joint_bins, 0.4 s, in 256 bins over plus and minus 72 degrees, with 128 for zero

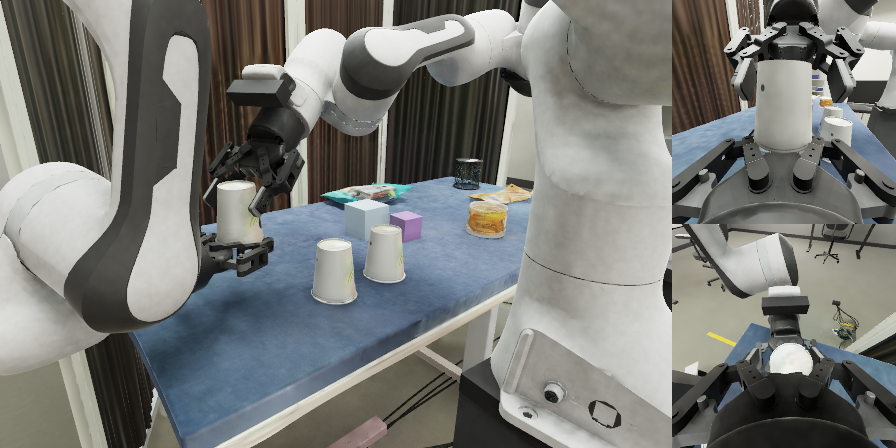R joints 8 75 68 -87 -34 149 -99, 360 467 157, -30 67 -67, 91 42 2, 79. L joints 56 41 3 -121 -61 84 120, 384 440 88, 46 -88 -8, -88 -47 0, 61. Camera -152 632 302, 79 -52 -32, -55 -84 0

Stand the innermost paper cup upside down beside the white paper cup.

128 127 127 128 130 128 127 236 128 128 128 128 128 128 128 183
